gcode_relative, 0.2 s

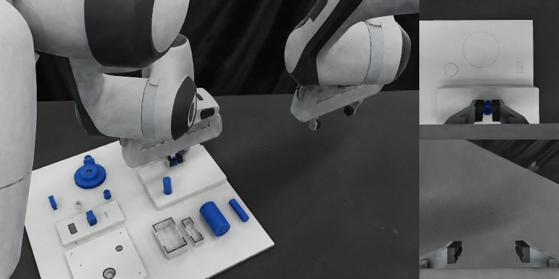R 529 -266 105, 0 0 -100, 39 -92 0, 76. L 510 56 34, 0 0 -100, 39 -92 0, 11. Camera -123 48 706, 71 -7 -70, -10 -99 0

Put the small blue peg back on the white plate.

T1 G91 G1 X0.0 Y0.0 Z0.0 A0.0 B0.0 C0.0 S78.0
T2 G91 G1 X0.0 Y0.0 Z0.9 A0.0 B0.0 C0.0 S25.0
